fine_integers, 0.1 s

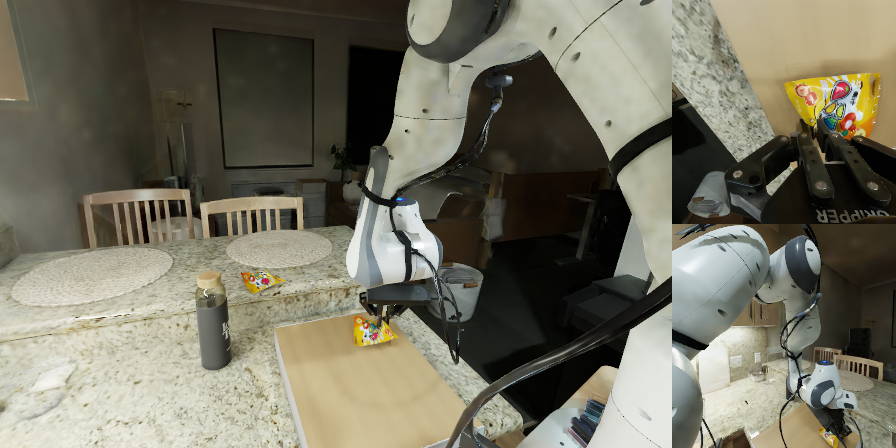R 516 -122 -41, 17 -13 -98, 58 82 0, 15. Camera -4 403 443, 78 -55 -30, -57 -82 2
51559,-12177,-4093,8892,27962,-1008,1467

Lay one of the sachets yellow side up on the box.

51406,-12155,-4275,8829,28069,-1032,11
